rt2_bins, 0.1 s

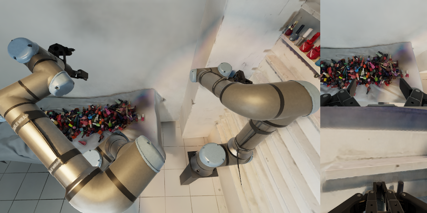R 368 -681 488, -18 -98 -5, -98 18 0, 14. L 370 366 628, 49 2 -87, -2 -100 -3, 87. Camera -188 -29 1145, 57 -4 -82, -6 -100 0

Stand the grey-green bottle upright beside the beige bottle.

0 128 128 127 128 128 128 255 128 128 128 128 128 128 0
